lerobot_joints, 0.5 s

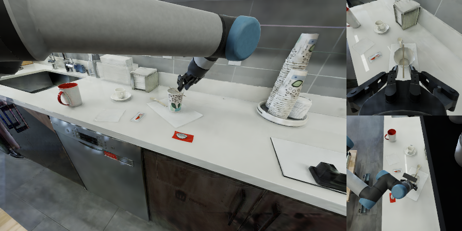R joints -220 -50 54 -88 -55 -100, 742 -271 156, 30 49 -82, 85 -53 -1, 34. Camera 155 -443 385, 79 30 -53, 37 -93 3
{"j1.pos": -220.4, "j2.pos": -50.0, "j3.pos": 54.2, "j4.pos": -87.9, "j5.pos": -55.3, "j6.pos": -100.1, "grip.pos": 40}

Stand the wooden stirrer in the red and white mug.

{"j1.pos": -220.5, "j2.pos": -50.3, "j3.pos": 57.9, "j4.pos": -92.0, "j5.pos": -55.5, "j6.pos": -99.5, "grip.pos": 21}
